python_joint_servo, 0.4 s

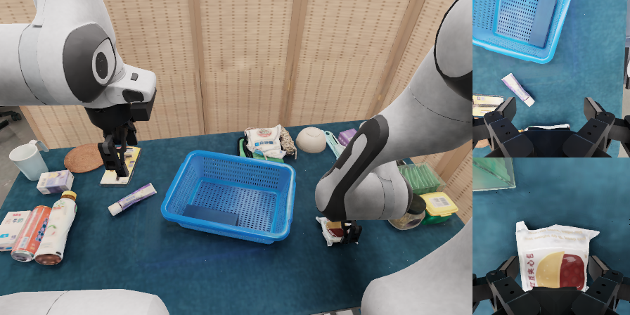R joints -3 8 0 -165 -2 173 40, 342 -268 18, 0 0 -100, -100 -6 0, 85. L joints -1 -42 1 -152 1 113 44, 339 253 322, 4 1 -100, -100 -1 -4, 85. Camera -106 46 737, 72 -3 -69, -4 -100 0
right.servo_j([-0.056, 0.138, -0.001, -2.881, -0.030, 3.025, 0.691])
right.gripper.move(0.085)
left.servo_j([-0.009, -0.725, 0.015, -2.661, 0.018, 1.977, 0.773])
left.gripper.move(0.085)

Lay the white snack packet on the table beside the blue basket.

right.servo_j([-0.070, -0.023, 0.017, -2.897, 0.014, 2.867, 0.651])
